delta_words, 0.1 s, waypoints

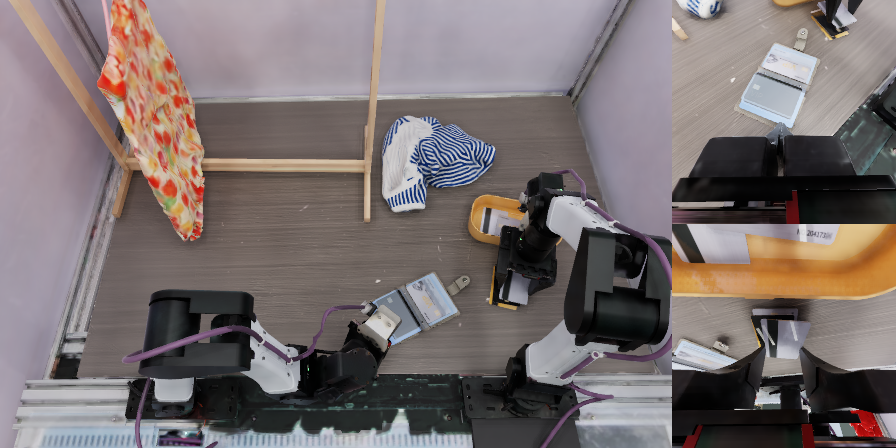R 335 932 389, 1 100 2, 97 0 -25, 54. L 67 940 284, 62 42 66, 74 -5 -67, 0. Camera 960, -2 87 50, 100 3 0

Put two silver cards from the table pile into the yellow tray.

R left 4 up 15 near 1 tipleft 1 close 4 L left 8 down 12 near 3 tipnear 1 cw 1 tipleft 4
